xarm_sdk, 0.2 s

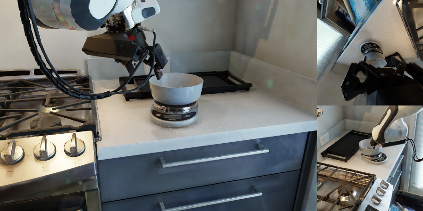R 643 -199 162, 47 -18 -86, 35 93 0, 89. Camera -89 -389 369, 91 19 -36, 21 -98 0
arm.set_servo_cartesian([642.8, -198.8, 162.2, -179.8, 30.2, 159.3])
arm.set_gripper_position(850)

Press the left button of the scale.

finish()
